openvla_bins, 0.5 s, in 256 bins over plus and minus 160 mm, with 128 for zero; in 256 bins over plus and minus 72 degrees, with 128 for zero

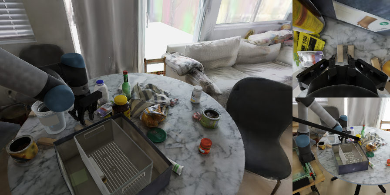R -273 100 742, -3 83 56, -58 45 -68, 36. Camera 557, 2 -82 -57

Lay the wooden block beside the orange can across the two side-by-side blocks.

128 128 128 128 128 128 109
